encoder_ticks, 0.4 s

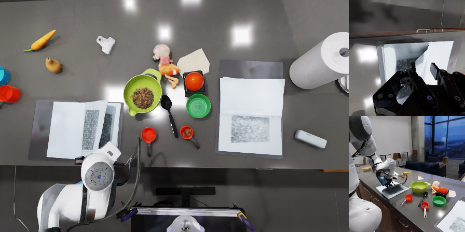R joints 18 -3 25 -143 57 155 -4, 377 385 124, 5 51 -86, 5 86 51, 39. Camera 448 -16 867, 13 6 -99, -4 -100 -6
2253,2013,2333,420,2702,3817,2008,39

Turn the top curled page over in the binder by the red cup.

2253,2023,2397,492,2357,3842,2390,29
